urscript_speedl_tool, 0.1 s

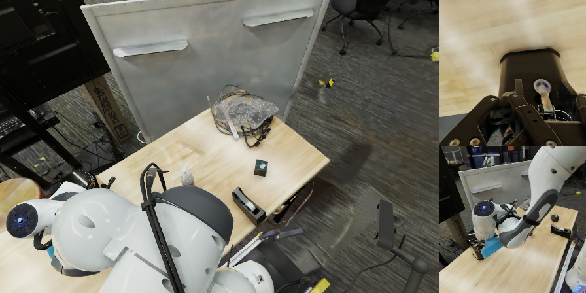R -462 813 265, -14 92 36, -92 1 -38, 42. Camera 946, 0 84 54, 100 0 0

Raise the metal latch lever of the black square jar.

speedl(in_tool([-0.003, 0.001, 0.040, 0.00, 0.00, 0.00]), a=5)
rq_move(129)
